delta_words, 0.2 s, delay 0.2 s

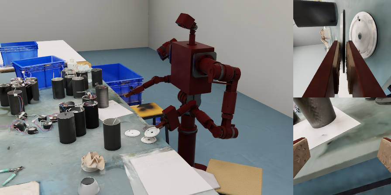R -161 802 2238, -87 38 -31, -20 31 93, 74. L 69 779 1613, -78 33 -53, 27 94 19, 5. Camera 843, 0 34 94, 100 0 0

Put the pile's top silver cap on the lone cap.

R tipaway 0 L left 10 down 12 near 3 tipaway 0 close 5
